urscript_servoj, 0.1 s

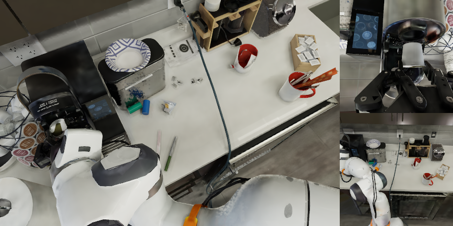R joints 21 18 23 -92 -71 147 75, 650 498 359, 84 18 -52, -22 98 -2, 44. Camera 334 342 902, 39 -19 -90, -43 -90 0
servoj([0.3738, 0.3165, 0.4022, -1.6024, -1.2405, 2.5682, 1.3125])
rq_move(127)

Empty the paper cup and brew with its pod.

servoj([0.3835, 0.2981, 0.3801, -1.6491, -1.3382, 2.6012, 1.4273])
rq_move(244)
